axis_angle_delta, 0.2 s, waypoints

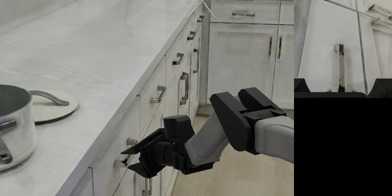R 691 121 -157, 91 25 -32, -23 -32 -92, 40. Camera -373 481 433, 87 -34 -35, -36 -93 0

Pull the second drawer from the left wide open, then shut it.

position: -0.1 0.7 0.1; rotation: -0.01 -0.01 1.00 0.3; gripper: 4.1
